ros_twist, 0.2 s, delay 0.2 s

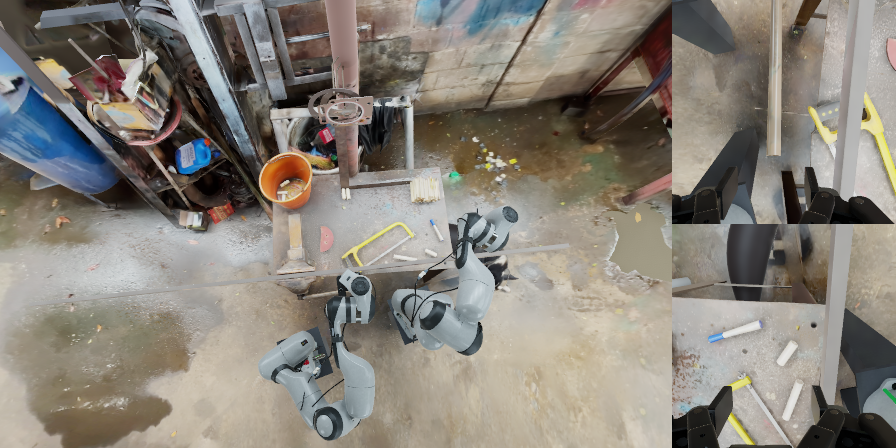R 211 -616 291, 7 19 -98, -97 25 -3, 70. L 161 -81 258, 8 -2 -100, 97 -22 9, 60. Camera 4 -6 1889, 29 -5 -96, -34 -94 -6

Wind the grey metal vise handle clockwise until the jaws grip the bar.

finished: true
